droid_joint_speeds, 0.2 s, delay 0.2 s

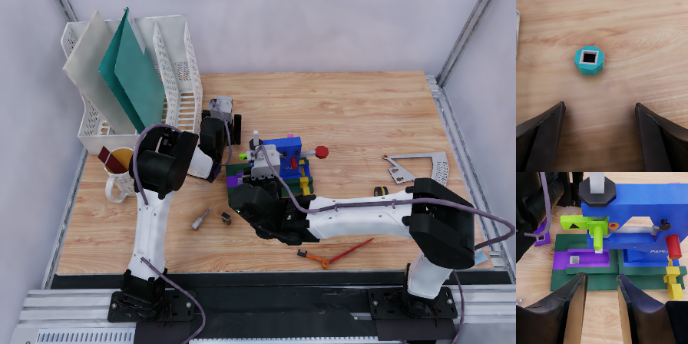R joints 72 99 63 -1 62 32, 262 46 159, 95 9 -29, 10 -99 3, 27. L joints -19 131 62 57 -9 -1, 544 149 21, 96 -16 -22, -17 -99 -2, 62. Camera -200 51 920, 53 0 -85, -1 -100 -1

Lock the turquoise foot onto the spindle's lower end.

[0.00, 0.00, 0.00, 0.00, 0.00, 0.00, 0.67, -0.01, 0.01, 0.01, 0.01, 0.00, -0.01, 0.26]
